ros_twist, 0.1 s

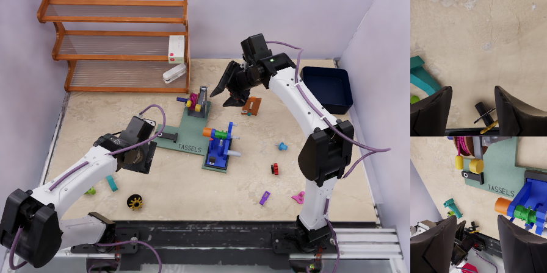R 402 -45 212, 32 52 -80, -26 -76 -59, 49. L 223 222 89, 41 4 -91, -20 -97 -14, 52. Camera -154 12 966, 48 -1 -88, 0 -100 1

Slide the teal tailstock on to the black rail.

right_twist: {linear: {x: 0.055, y: -0.109, z: -0.063}, angular: {x: 0.30, y: 0.70, z: -1.07}}
right_gripper: {position: 0.049}
left_twist: {linear: {x: -0.047, y: 0.132, z: -0.009}, angular: {x: -0.29, y: 0.74, z: 1.09}}
left_gripper: {position: 0.053}
